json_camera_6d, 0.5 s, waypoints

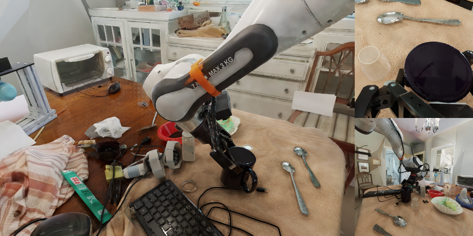R 175 123 625, 72 67 19, -18 44 -88, 83. Camera 518, -2 -86 -51
{"arm": {"position": [0.175, 0.123, 0.625], "rotation": [0.675, -0.596, -0.435, -0.179, 0.440, -0.880], "gripper": 0.083}}

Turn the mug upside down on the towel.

{"arm": {"position": [0.179, 0.117, 0.635], "rotation": [0.608, -0.607, -0.511, -0.204, 0.503, -0.840], "gripper": 0.042}}
